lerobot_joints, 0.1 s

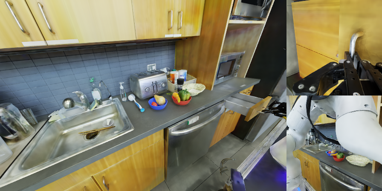R joints -57 42 -29 -129 95 115 -73, 166 -455 47, 74 -2 -67, 67 -3 74, 9. Camera 76 559 538, 82 -38 -43, -46 -88 -11
{"j1.pos": -57.4, "j2.pos": 42.0, "j3.pos": -28.8, "j4.pos": -129.5, "j5.pos": 94.5, "j6.pos": 115.0, "j7.pos": -72.6, "grip.pos": 10}

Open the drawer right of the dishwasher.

{"j1.pos": -59.7, "j2.pos": 41.6, "j3.pos": -32.3, "j4.pos": -130.5, "j5.pos": 90.1, "j6.pos": 114.5, "j7.pos": -74.0, "grip.pos": 1}
